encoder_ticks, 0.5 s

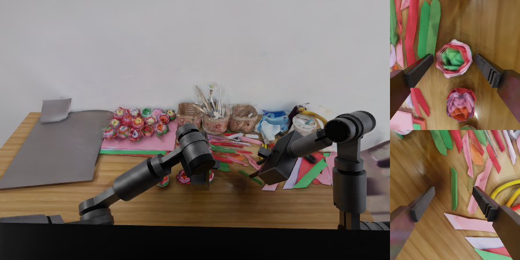R joints 129 -81 -98 -102 34 122 -29, 457 -214 70, 20 28 -94, 81 -58 0, 55. L joints -112 -120 152 -81 -2 102 25, 454 -44 36, 18 -20 -96, -98 2 -18, 59. Torso joints 543. Base. Head 0 50. Camera 143 0 653, 64 0 -77, 2 -100 1
3518,1127,927,885,2431,3439,1714,55,775,687,3775,1122,2027,3212,2332,59,543,0,0,2048,2048,2616

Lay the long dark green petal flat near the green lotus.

3518,1127,927,885,2431,3439,1714,56,750,667,3764,1100,2018,3262,2329,58,543,0,0,2048,2048,2614
